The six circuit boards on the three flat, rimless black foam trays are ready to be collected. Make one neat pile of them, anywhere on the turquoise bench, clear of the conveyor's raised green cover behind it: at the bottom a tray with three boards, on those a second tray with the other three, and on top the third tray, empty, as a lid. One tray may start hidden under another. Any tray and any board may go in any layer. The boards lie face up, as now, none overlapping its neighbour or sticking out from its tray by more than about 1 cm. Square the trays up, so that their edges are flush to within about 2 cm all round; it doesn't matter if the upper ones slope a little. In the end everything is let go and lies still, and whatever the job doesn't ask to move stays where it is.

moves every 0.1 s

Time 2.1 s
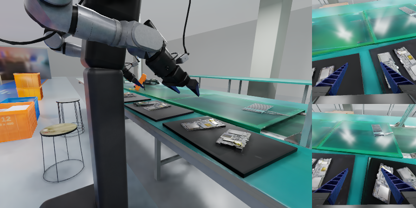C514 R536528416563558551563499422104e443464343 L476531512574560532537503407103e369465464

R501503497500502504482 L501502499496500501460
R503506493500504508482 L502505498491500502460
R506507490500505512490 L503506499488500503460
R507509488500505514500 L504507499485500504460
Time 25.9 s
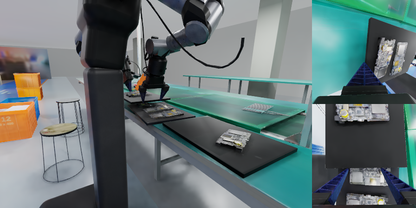C514 R495546458481591536589500546102e538463381 L456545534535590474551459424000e384468516

R509493479502500501500 L523499462497503499500
R508494479501501501500 L523499462497503499500
R508494478 L523499461497503500500
R508495479501500501500 L522498461497504500500
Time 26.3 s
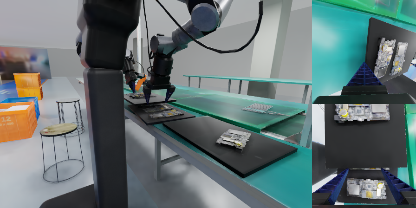C514 R502545445483592534590501544102e540457369 L464545522533590473550459424000e386472514

R508495479501501500500e497490473 L523498461497504499500
R509495479e496488471 L523498461497503499500
R509494481502500501500 L523498462497503499500
R509494481501501501500 L523497462497504499500
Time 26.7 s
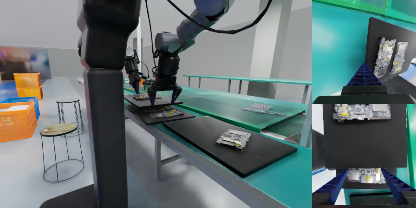C514 R508545433485593532591500542102e539450358 L472545510532591472548459423000e391476513

R509495480 L523497461497504499500
R509495480501500501500 L522497461497503499500
R508496480501501500500 L523498461497503499500
R508496480502502500500 L524499461497504500500
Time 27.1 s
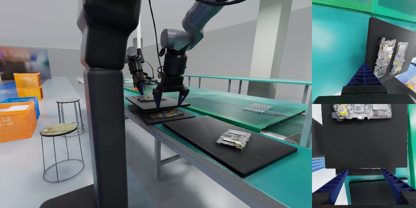C514 R515546421486594531592500540102e537442349 L480546499530591471547459422000e397481511

R505497486 L518498466497504500500
R502498495502500501500 L513499474497503499500
R501499499 L510500477497502499500
R500501501 L509503479497502499500
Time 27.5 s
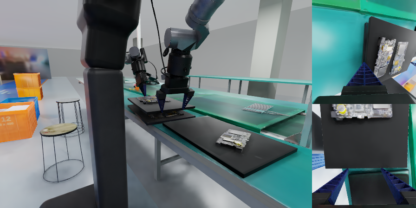C514 R518547414487595530592500539102e536438345 L485546492529591470545459421000e402484509

R499504502 L508506480497502499500
R497504506502499502500 L506507484497501499500
R495503509 L504506487497501499500
R496501509503499501500e496507498 L502504493
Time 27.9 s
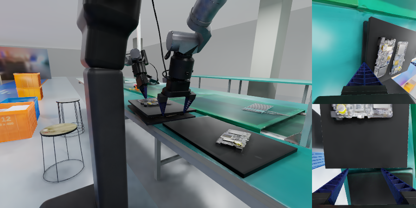C514 R519550412487595529592501539102e536439345 L486549491529591470545459421000e403485508

R497500504504499501500e495503494 L501502495497501499500
R498500499503500501500 L499500499
R501500496 L498500505
R502500494 L497496508
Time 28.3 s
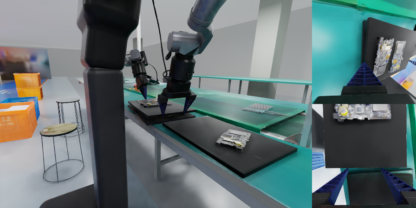C514 R519550412486594532592500540102e534438343 L485549491530589467544456422000e402484509

R502500492 L496491510
R502501493 L496486508
R501501496 L498485505
R500500497 L499486503
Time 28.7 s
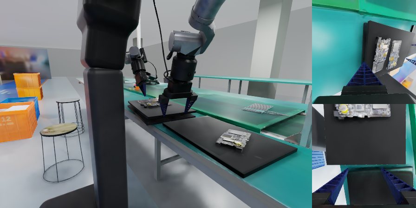C514 R520550410486594532592500540102e534437342 L484544493530589467544456422000e401483511

R500500498 L499489503
L500491502
R499500499 L500493502
L500494502
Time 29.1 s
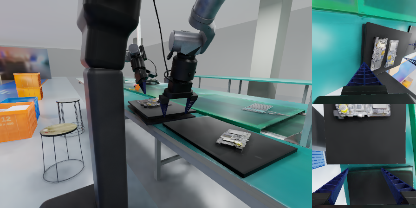C514 R520550410486594532592500540102e534437342 L484540494530589467544456422000e401482512

R500500498 L500494503
L500494502
L500494502
L500496502e500495508
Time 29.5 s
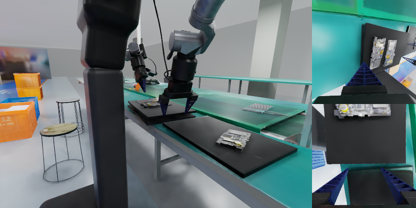C514 R520550409486594532592500540102e534436342 L483538494530589467544456422000e401482513

L501498502e500495508
hold
hold
hold
hold
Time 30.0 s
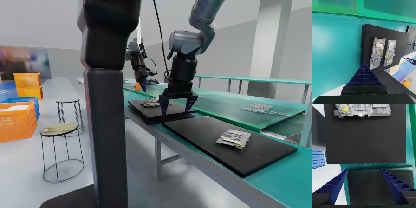C514 R520550409486594532592500540102e534437342 L484537495530589467544456422000e401481514

R498505500500500500483
R495510500500500500483
R495512501500501501491
R498513502
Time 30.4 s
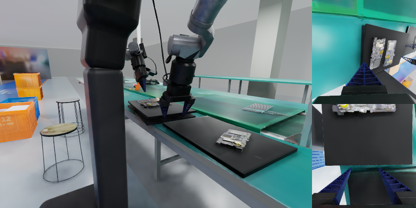C514 R519554409485594532592501539087e533439342 L484537495530589467544456422000e401481515

R500511503
R498509504
R498505505
R498502505
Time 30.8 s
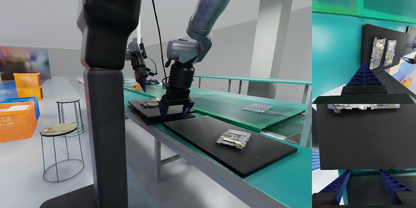C514 R518557411485593532592501539087e533443344 L484538495530589467544456422000e401481515

R498500508
R498500512500499499500
R497499518501498499500
R496498524502498500500
